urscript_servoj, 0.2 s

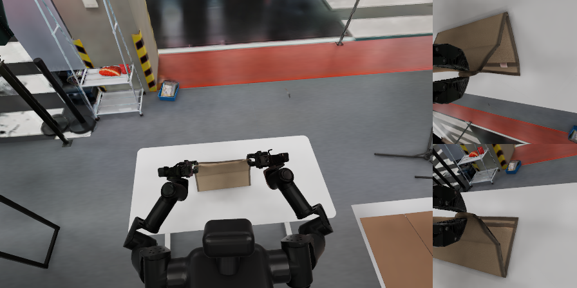R joints -32 -35 24 -103 -147 -20 -71, 588 -182 205, 50 37 -78, -83 -4 -55, 9. L joints -33 29 -32 -110 139 -35 71, 572 107 202, 52 -38 -76, 84 5 55, 9. Camera -103 33 1392, 57 -3 -82, -8 -100 -1
servoj([-0.5602, -0.6175, 0.4272, -1.7956, -2.5625, -0.3505, -1.2321]) # right
rq_move(231) # right
servoj([-0.5680, 0.5107, -0.5576, -1.9195, 2.4255, -0.6139, 1.2440]) # left
rq_move(231) # left

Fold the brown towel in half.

servoj([-0.6000, -0.6150, 0.4606, -1.7450, -2.5789, -0.3407, -1.2252]) # right
rq_move(255) # right
servoj([-0.6047, 0.5087, -0.5835, -1.8799, 2.4473, -0.6160, 1.2340]) # left
rq_move(255) # left
